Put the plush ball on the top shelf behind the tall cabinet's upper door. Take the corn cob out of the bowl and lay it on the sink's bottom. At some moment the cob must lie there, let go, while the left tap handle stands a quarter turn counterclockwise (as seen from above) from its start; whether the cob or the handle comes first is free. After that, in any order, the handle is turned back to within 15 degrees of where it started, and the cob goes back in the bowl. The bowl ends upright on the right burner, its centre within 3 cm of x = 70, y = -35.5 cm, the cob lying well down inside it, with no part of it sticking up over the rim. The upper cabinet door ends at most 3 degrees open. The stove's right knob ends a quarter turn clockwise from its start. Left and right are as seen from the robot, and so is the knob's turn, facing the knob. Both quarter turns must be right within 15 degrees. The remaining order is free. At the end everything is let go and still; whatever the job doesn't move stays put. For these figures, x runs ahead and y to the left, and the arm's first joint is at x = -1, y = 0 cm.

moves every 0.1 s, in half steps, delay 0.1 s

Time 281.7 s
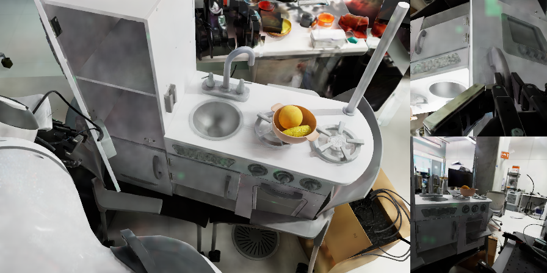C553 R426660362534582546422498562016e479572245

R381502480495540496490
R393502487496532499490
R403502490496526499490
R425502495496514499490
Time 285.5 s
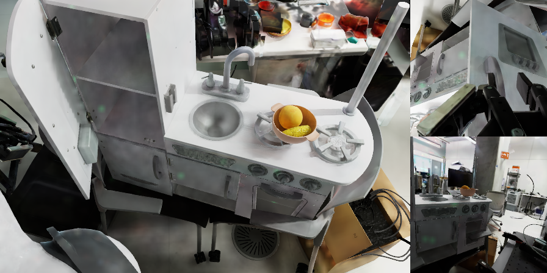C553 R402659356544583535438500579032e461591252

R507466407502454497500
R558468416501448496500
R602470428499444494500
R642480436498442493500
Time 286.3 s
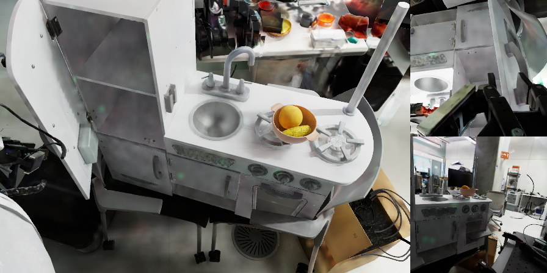C553 R417648342521581555408497539032e488562229

R703502494482448494493
R705488531478456495495
R699486555472462496500
R691488574470468496500
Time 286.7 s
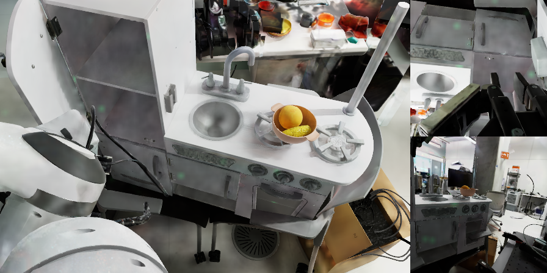C553 R447652340511586550401504515025e503556217

R681492587468470495500
R677496596468470495500
R675496604467470494500
R677498611465470490500
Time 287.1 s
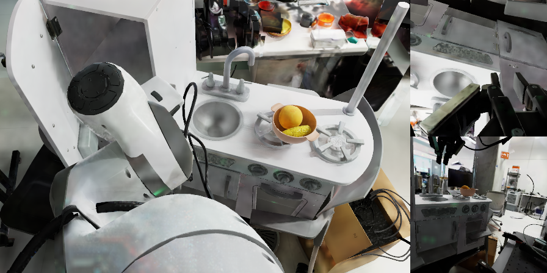C553 R477652348506592538400507500025e509556217

R678500617463470489500
R676504623462470490500
R676506626462470490500
R673512629463470492500
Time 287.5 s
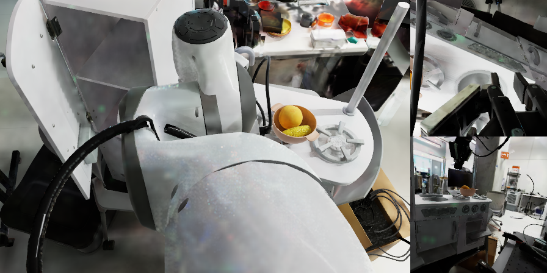C553 R506652359506597523402509485025e509558228

R671518629463472492500
R644536621471476492500
R619550614477480494500
R588574602484484498500
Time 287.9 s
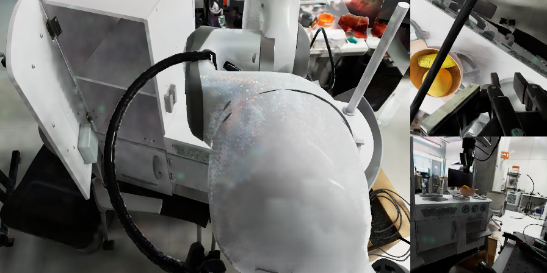C553 R533654370508599508404510473025e510567247

R567588593488488499500
R545580579493492499500
R531568568496494499500
R514538554497494500500
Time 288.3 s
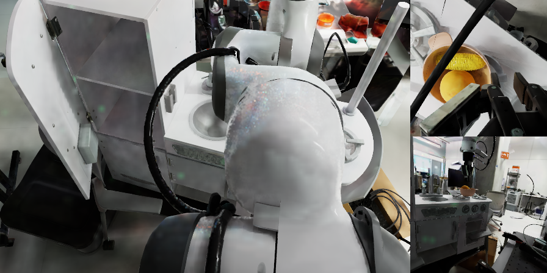C553 R545667379509600503405509470025e513577261

R500514546500494500500
R493500538502494501500
R490494533500494503500
R492494529500494503500
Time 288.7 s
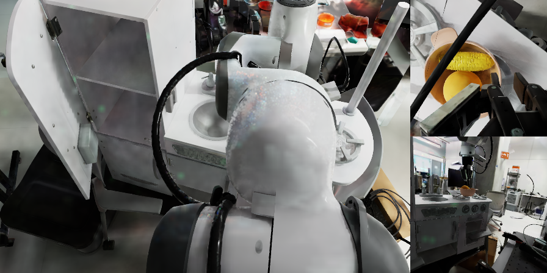C553 R547671381510600502405510470025e513581265

R492498527500494503500
R493498525
R496492525
R498486522
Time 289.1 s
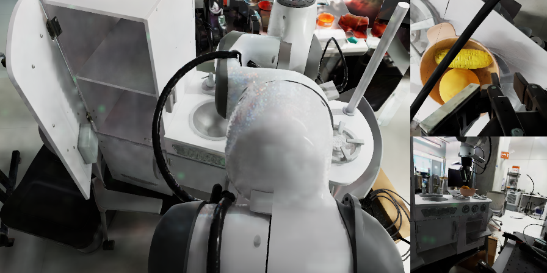C553 R546672383508600502406508468025e513582266

R500480516
R502482507
R502488501
R502496497
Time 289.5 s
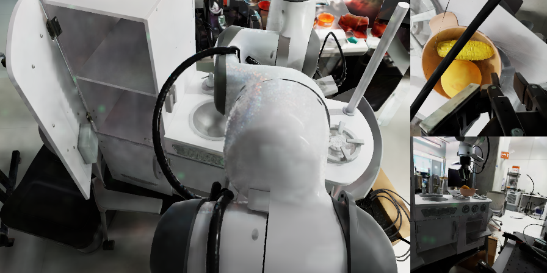C553 R545671385508600503406509467025e513584268

R501500496
R499502494
R499502494
R499502494
R499502494
R499502494
R499500494
hold
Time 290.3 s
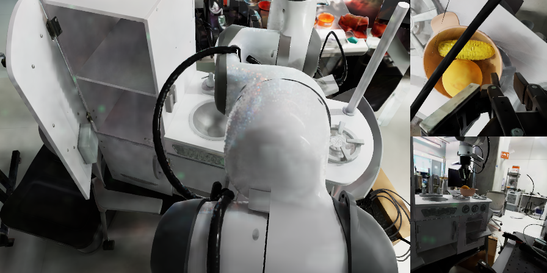C553 R546670385508600503406509467025e514584268

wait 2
R498496499
R498512499
R500528500
R502550501
R505568507
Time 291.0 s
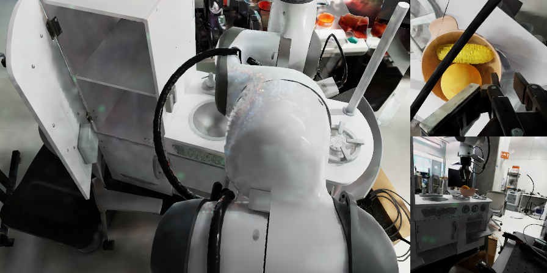C553 R546672384508600502406508467025e514584268

R504568511
R503562515
R502544520
R501526521
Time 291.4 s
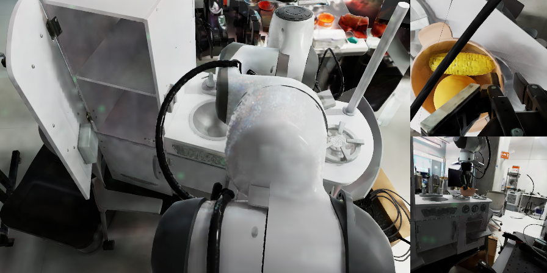C553 R546680383508600501406508467025e513585268

R500514520
R500510520
R500508520506498499475
R499510517503498500475
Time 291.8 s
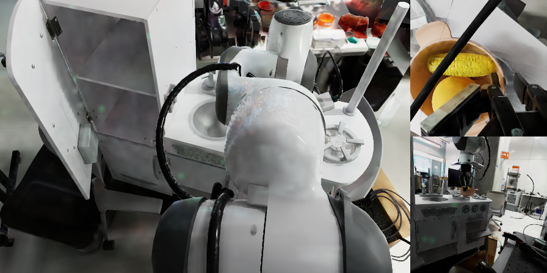C553 R547682383508600502406508467023e513586269

R500510513502500501478
R501506508500500500488
R502504507500500500495
R503504505
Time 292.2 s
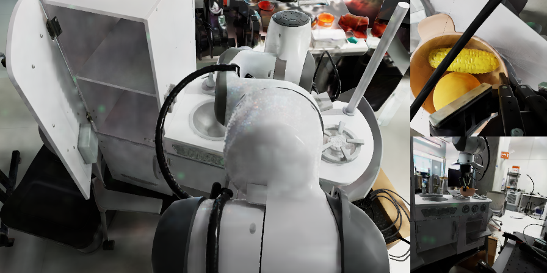C553 R546682385508600503406509467004e513586269

R503504502
R504504501
R503504500
R502504497
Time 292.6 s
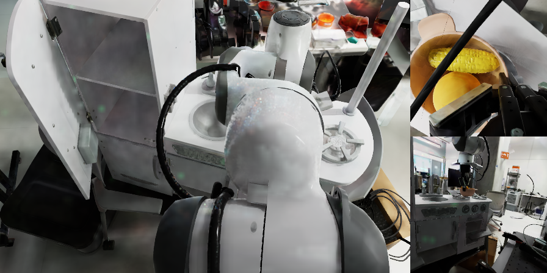C553 R546682386508600504406509467004e514587270

R501504496
R501504496
R501504496
R501504496
R501504496
R501504496
R501504496
R501504496
R501504496
R501504496
R501504496
R501504496
R501504496
R501504496
R500488497
R500474497
R507454495498498499496
R512432494498494499496
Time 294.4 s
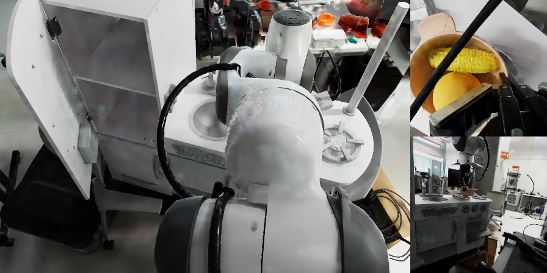C553 R547682386508600503406509467004e514587270

R545430485500482500496
R575434475501470498496
R604446462503460500496
R617454452502454501496
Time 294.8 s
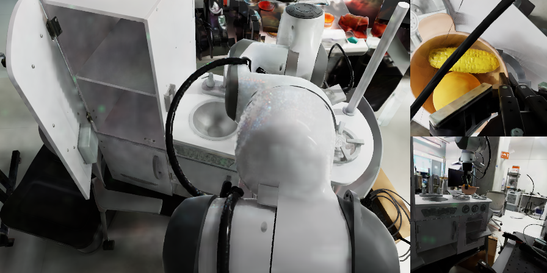C553 R554678385508600503410509458004e517587269

R618460448502452501496
R612462445503450500496
R595466450504454501496
R582470457506456499496
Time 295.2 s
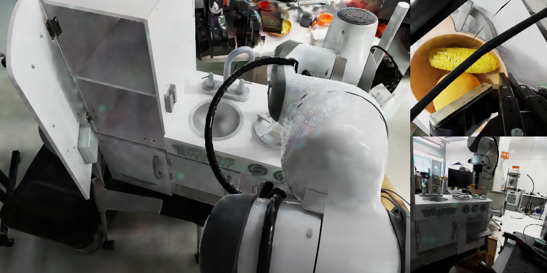C553 R574678378507600503422507438004e525586267

R547482473506470499496
R520492485507480498496
R497490495507490498496
R486484502507494498496
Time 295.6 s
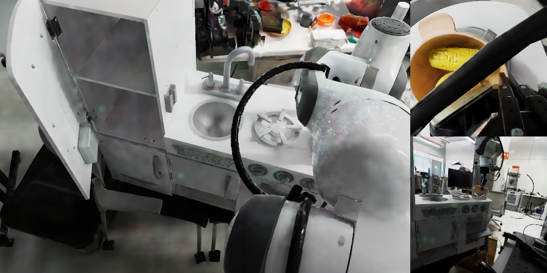C553 R585679374505600503431506428004e530586266

R488476503507496498496
R492470504507498498496
R496470502508498496496
R496470502508498496496
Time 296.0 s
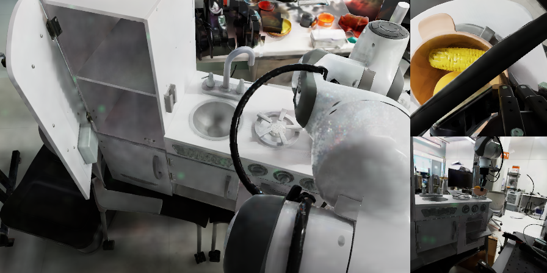C553 R583681374505600503432506427004e530586266

R494472498507498498496
R491476493
R492484491
R495494493
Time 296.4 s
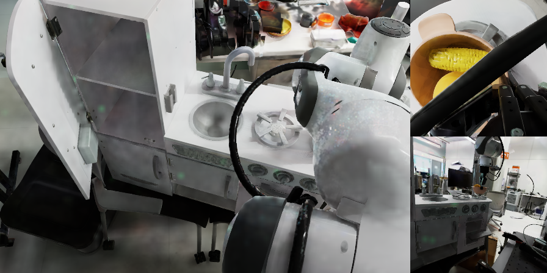C553 R583677374505600507433509426004e530584264

R498502496
R501506498
R503506502
R505504504
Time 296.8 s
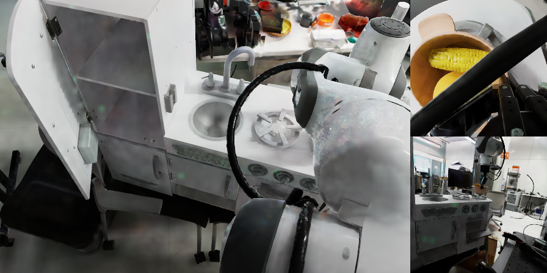C553 R582677373505600507433509426004e529582263

R503500505
R503500505
R503500505
R503500505
R503500505
R503500505
R507512508
R508522509
R508532509
R508536509
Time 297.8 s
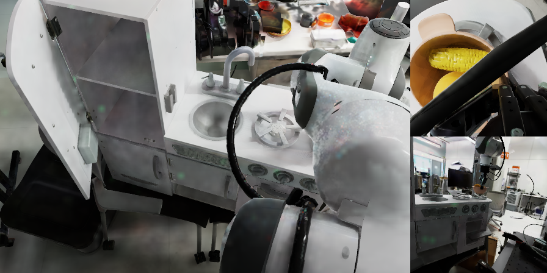C553 R582678373506600507433509426004e529582263

R507528508
R506518505
R506508505
R505502504
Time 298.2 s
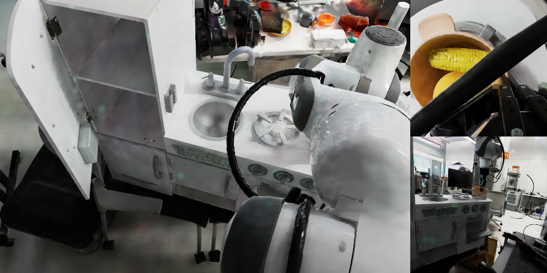C553 R583682374506600507433509426004e529584264

R505502504500502500517
R505502504500502500517
R503504502500502500516
R503506502499500502507
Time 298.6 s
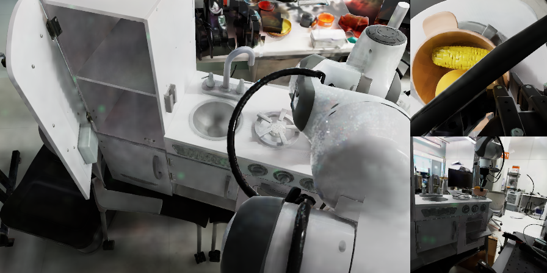C553 R583681374506600507433509426014e529584264

R502506501
R500504500
hold
hold
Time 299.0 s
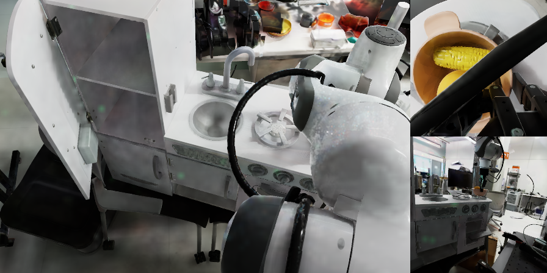C553 R584682375507600507433510426021e530585265

R497498498
R497498498
R495498496
R494500498
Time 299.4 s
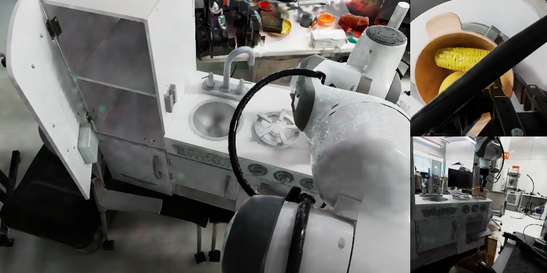C553 R584682375507600507433510426021e530585265

R494500498
R496500499
R496500499
hold
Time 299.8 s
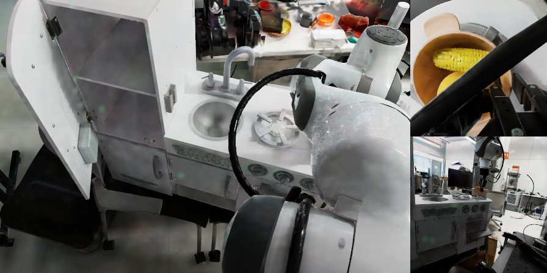C553 R584682374506600506433509426021e530585265

hold
hold
R498480499
R498460499
R511436511508502509540
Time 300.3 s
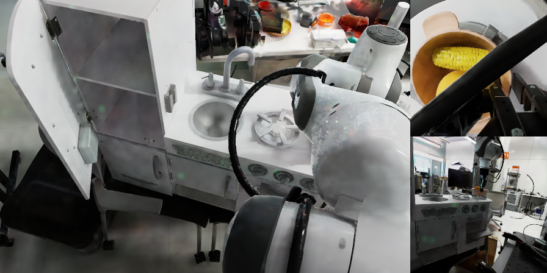C553 R583681374506600506433508426021e530585265

R521420522515502517540
R542432543528504532540
R558454559536504541536
R552494554530502533528
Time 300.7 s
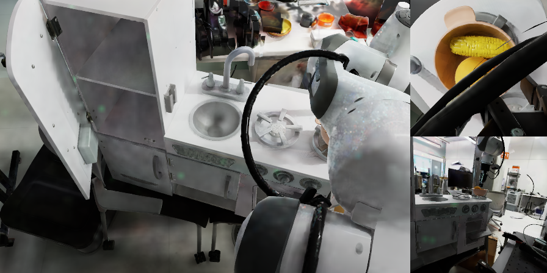C553 R586672379495599515431508428045e534585264

R537530547520502520519
R514540537508500509511
R495532532
R492516527
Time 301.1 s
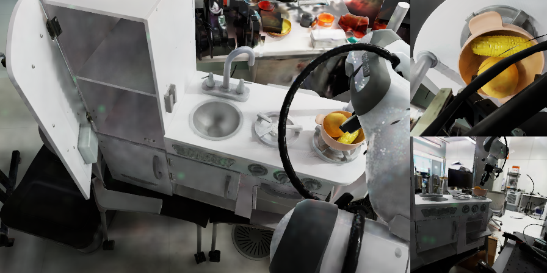C553 R592673383483595525429506430069e542590264

R496504518
R501500511
R502502507
R502504504
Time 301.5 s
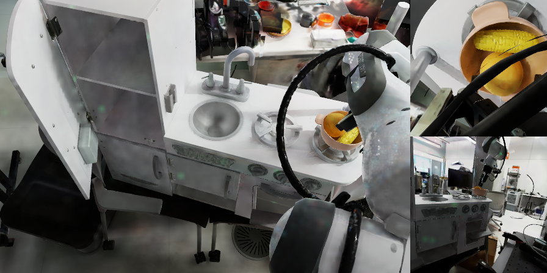C553 R591673385483595526430506429069e542592265

R500506503
R500506503
R502504501
hold
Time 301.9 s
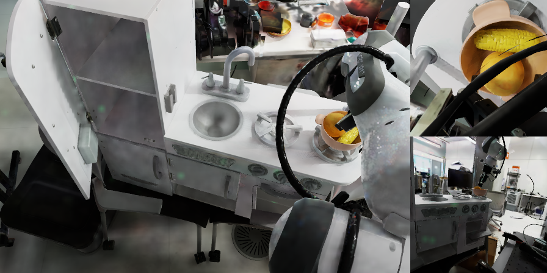C553 R591674386483595526430507429069e542593266

R504500501
R504498501
hold
hold
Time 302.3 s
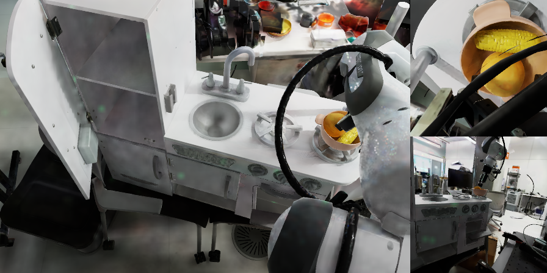C553 R591674386483595526430507429069e542593266

hold
hold
R495516503
R489530507
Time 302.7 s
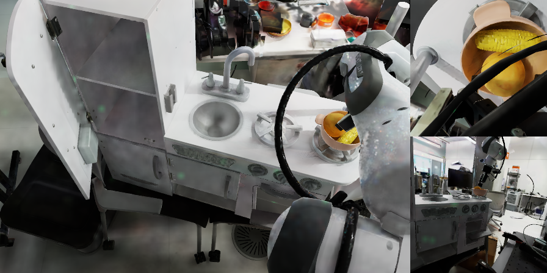C553 R591674386484595526429507429069e542593266

R486550512
R482566514
R483562512
R487554510
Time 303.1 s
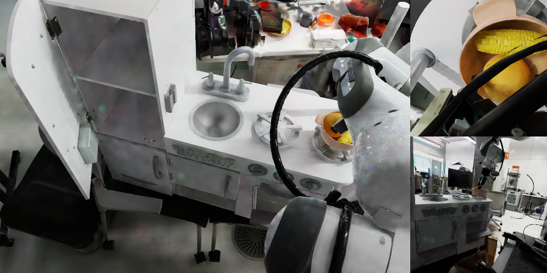C553 R590680388484595526429507430069e542595268

R491530505
R493512502
R494500501
R494494501
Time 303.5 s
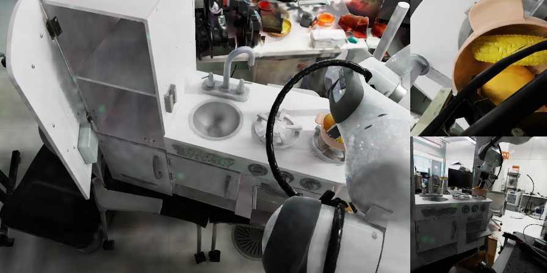C553 R589686389485596525429507430069e542598270

R494496501503500502460
R494496501503500502460
R494496498503500502460
R492498497502498501460
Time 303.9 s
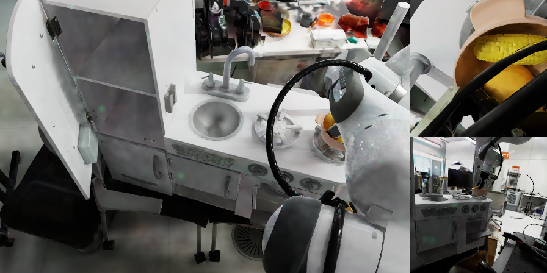C553 R589686389485595526429508430057e542598270

R494498495500498503460
R496498492500498503460
R499498492499500502460
R499498492
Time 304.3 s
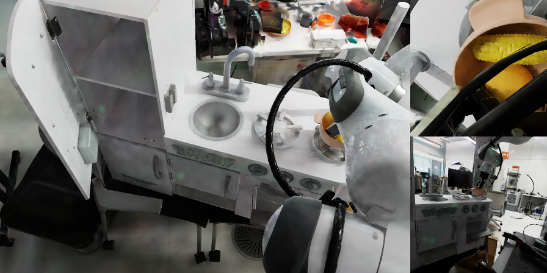C553 R589686390484595527429508430053e542598269

R499498492
R499498494
R499498494
hold
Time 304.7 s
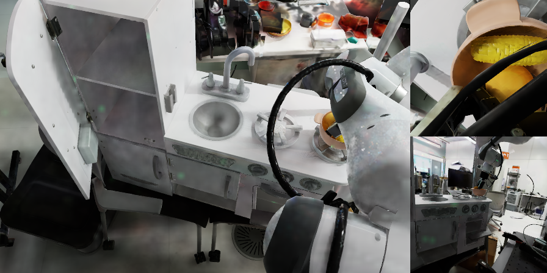C553 R588686389484595526429507430053e542597269

hold
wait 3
R504484498
R507466495
R504432485503504500490
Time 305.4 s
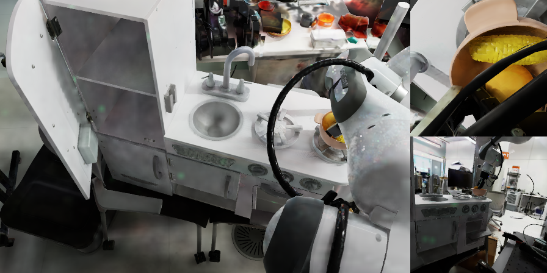C553 R588685389484595527429507430053e542596268

R499404476502508501490
R475400467506524505490
R450404460510538510490
R428424459513550513490
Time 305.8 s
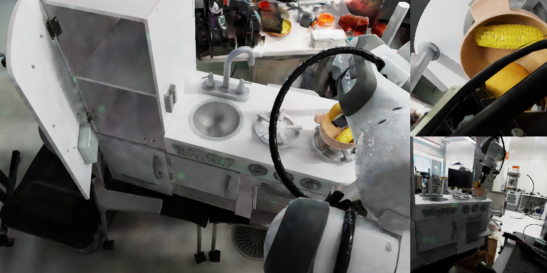C553 R589673388485594531425510434053e540589264

R414442460517556514490
R408454461517560514490
R411458458517562514490
R412456456517562514490
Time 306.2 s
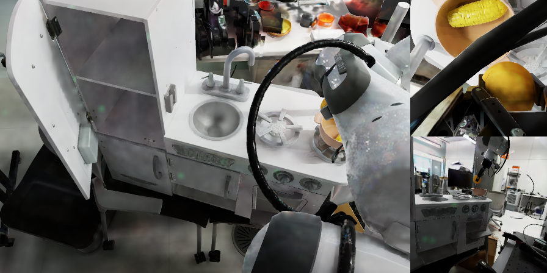C553 R578663385489590542411510456053e532576255

R412452456520562513490
R404450460522562515490
R394448463523560516490
R369448469526554515490
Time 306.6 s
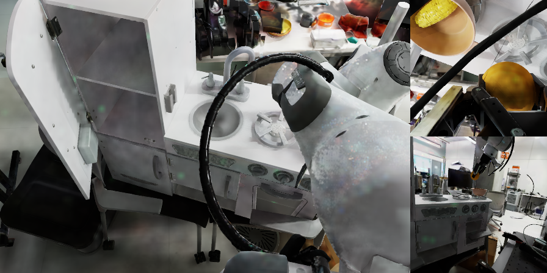C553 R564656381498585553402508484053e523566244

R349448472526550515490
R326456482526538513490
R310462493525526510490
R305474505524512509490
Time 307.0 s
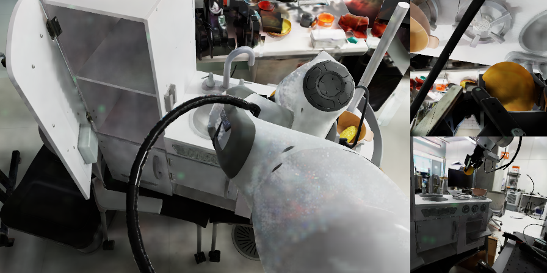C553 R540650378506578563400503505053e515561235

R305480515524502509490
R306486523523494506490
R313486531522492505490
R371488531516496502490
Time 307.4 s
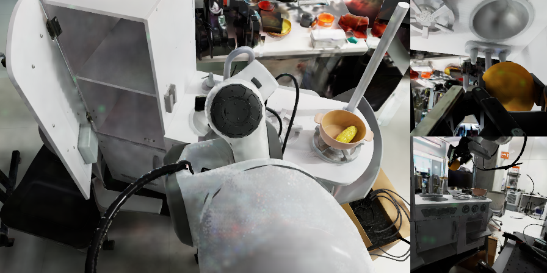C553 R512648378504571570400500505053e510559231

R365488542517494501490
R354484550520494498490
R328480560524492496490
R304476567525490494490
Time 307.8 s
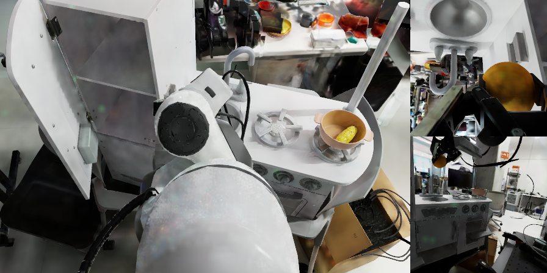C553 R486648378496566575400496499053e500560233

R305476589526490493490
R315476606526492493490
R354482634523496493490
R380488655521498493490
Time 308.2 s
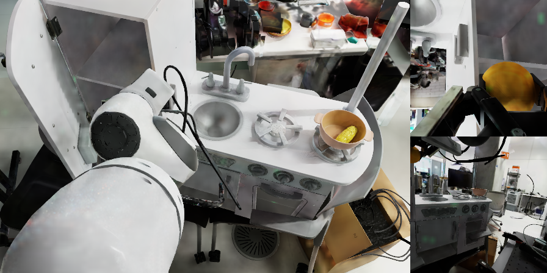C553 R458648383491561579400497491053e484566237

R411498674517500495490
R435506686511502496490
R454512672508504496490
R461514653507504498490
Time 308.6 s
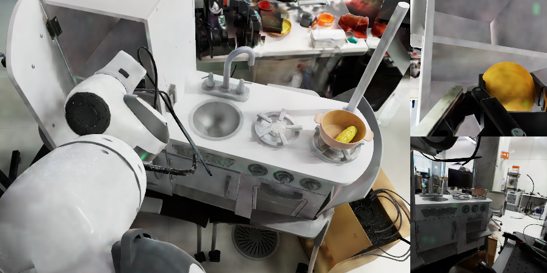C553 R446648401490557582401498489053e477576249

R466520624505502497490
R466524598
R472518572
R475510551
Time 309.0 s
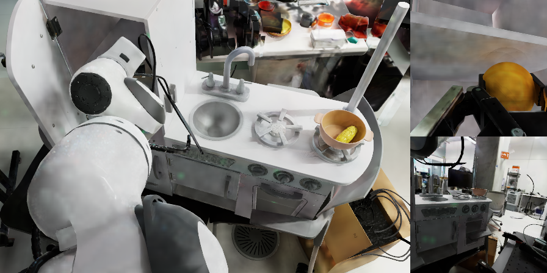C553 R444651414491555583401498490053e478585260

R479504537
R482500529
R483500525501502496519
R484500523500502497519
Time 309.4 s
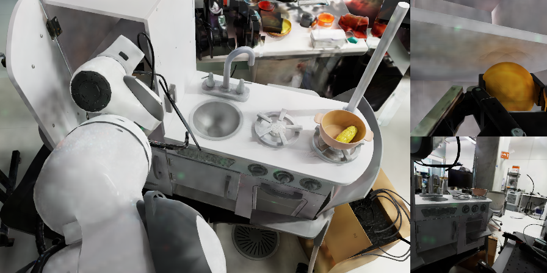C553 R443652417491555583401498490053e477588263

R484498520501500498519
R484492518503500500512
R490488513
R495488509
